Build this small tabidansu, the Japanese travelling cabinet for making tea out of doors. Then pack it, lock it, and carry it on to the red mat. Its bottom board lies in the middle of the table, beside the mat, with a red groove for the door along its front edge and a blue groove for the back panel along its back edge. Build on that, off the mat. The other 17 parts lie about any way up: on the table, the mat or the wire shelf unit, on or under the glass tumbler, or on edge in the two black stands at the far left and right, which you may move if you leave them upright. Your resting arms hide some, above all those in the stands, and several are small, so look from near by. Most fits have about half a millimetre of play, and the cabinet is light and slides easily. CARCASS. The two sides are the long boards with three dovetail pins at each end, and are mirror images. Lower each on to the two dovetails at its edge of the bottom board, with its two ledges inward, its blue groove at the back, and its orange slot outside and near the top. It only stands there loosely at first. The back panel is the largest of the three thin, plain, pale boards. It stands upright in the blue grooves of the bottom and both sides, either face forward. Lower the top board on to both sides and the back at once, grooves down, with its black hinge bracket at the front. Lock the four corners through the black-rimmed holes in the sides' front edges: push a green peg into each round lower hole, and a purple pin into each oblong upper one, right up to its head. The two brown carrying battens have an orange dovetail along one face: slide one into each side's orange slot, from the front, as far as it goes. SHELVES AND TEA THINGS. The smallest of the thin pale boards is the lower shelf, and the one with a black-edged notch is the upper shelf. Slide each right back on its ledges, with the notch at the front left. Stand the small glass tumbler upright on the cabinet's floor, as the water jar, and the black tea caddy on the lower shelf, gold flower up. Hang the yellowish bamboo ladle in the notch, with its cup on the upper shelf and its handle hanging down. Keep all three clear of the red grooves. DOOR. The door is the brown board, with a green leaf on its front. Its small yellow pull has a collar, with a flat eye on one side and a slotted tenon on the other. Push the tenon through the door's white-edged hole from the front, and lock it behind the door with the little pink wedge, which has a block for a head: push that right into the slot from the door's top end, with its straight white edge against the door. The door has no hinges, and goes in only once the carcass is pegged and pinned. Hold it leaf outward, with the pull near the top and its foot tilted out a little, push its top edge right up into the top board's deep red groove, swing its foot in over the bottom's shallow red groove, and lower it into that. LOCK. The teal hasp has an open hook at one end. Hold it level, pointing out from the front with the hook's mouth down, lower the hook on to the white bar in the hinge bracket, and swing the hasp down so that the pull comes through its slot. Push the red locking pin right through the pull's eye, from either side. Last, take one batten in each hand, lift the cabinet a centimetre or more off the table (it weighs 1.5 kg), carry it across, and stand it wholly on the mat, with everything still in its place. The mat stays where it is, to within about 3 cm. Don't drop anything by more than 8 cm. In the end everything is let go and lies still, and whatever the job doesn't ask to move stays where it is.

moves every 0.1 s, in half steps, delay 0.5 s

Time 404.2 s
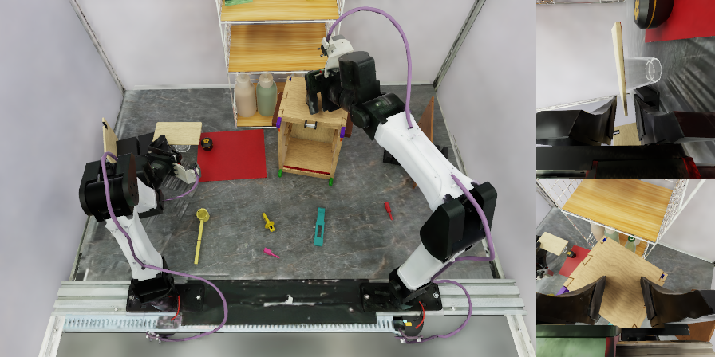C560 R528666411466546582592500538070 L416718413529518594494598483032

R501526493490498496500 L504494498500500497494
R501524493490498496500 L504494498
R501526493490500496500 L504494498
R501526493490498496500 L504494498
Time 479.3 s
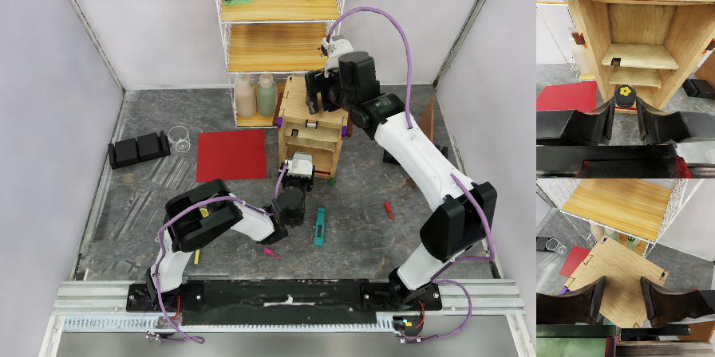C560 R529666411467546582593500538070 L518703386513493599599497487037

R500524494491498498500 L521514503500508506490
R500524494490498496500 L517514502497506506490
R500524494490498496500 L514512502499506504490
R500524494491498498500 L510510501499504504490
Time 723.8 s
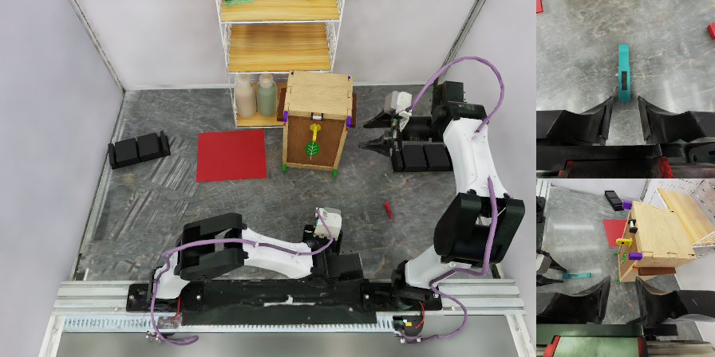C560 R553676384409531528521476595049 L530733336512558581599500485047

hold
hold
hold
hold
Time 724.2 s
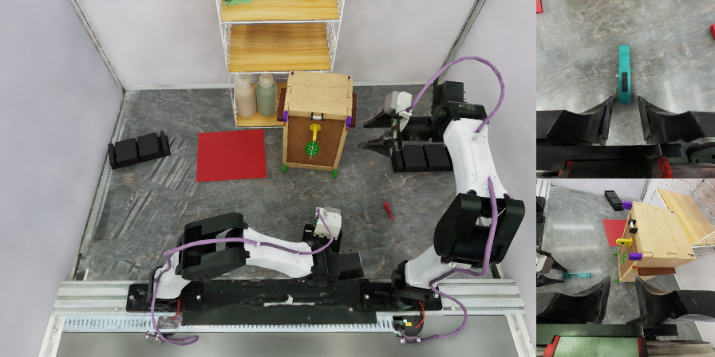C560 R553675384409531528521476595049 L530734337512557581599500486047

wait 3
L497502500499498501460
L497502500499498501460
L496502499499498501465
L496502496499500501477
L497502497499500501477
L497502497497500500477
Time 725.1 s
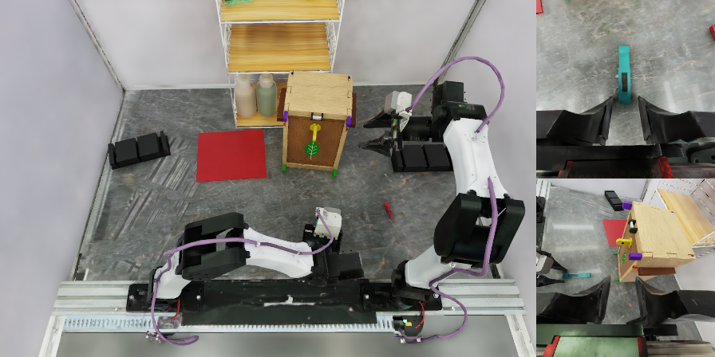C560 R553675384409531528521476595049 L530734337512557581599500486035

hold
L497502497
hold
L497502497
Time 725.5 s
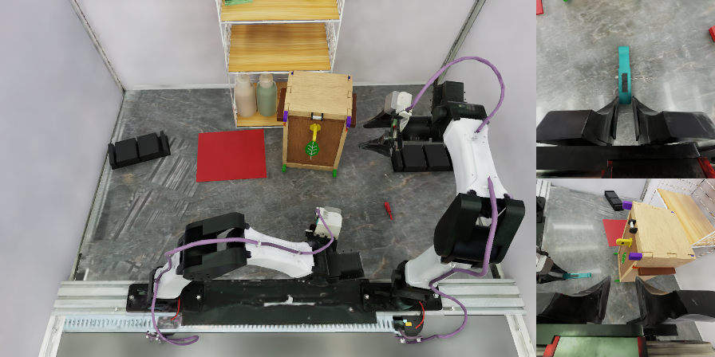C560 R553675384409531528521476595049 L530734337511557582599500486023

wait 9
L499492499
L499484499
L501460501
L505436507
L515398516
L531358528504500493490
L540366528509500487490
L544342537512502484490
L538336545512502487490
L533362538512502489490
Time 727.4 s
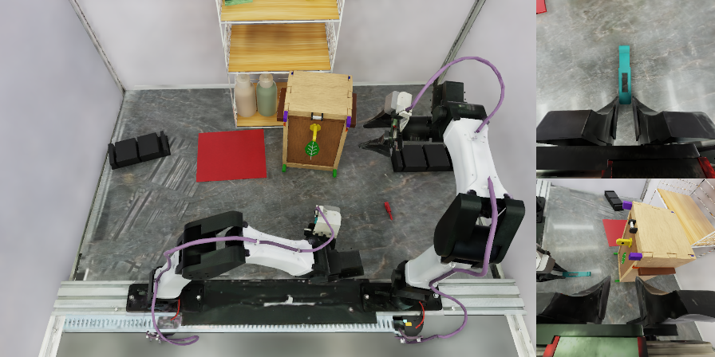C560 R553675384409531528521476595049 L527733337507561579599506487024

L526346548515502487490
L515342549514502491490
L516362539514504491490
L509340546515502487490
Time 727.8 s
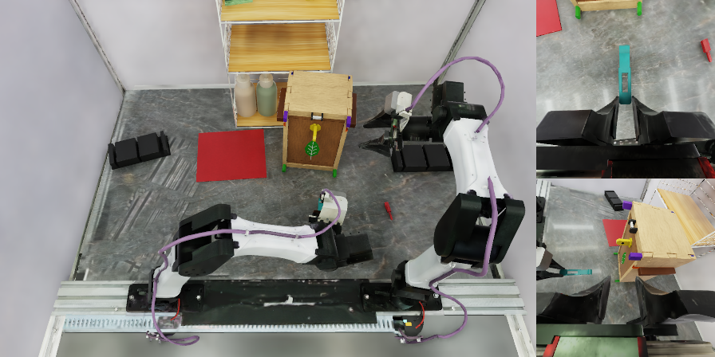C560 R553675384409531528521476595049 L531719341507563577599506487024

L494342546514502491490
L480322549514502491490
L486350542516502488490
L472360540515502492490
